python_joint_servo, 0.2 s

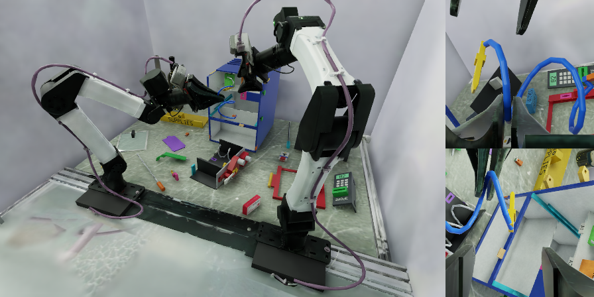R joints 27 81 102 -70 -49 -87, 241 -64 374, 4 87 -49, 71 32 63, 45. L joints -37 72 33 61 42 7, 228 -1 320, 15 -94 29, -90 -26 -36, 4. Camera -447 -266 627, 77 29 -58, 35 -94 0
right.servo_j([0.467, 1.419, 1.776, -1.220, -0.864, -1.525])
right.gripper.move(0.045)
left.servo_j([-0.648, 1.254, 0.574, 1.068, 0.739, 0.119])
left.gripper.move(0.004)

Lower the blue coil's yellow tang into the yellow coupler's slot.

left.servo_j([-0.648, 1.254, 0.572, 1.084, 0.742, 0.120])
left.gripper.move(0.000)
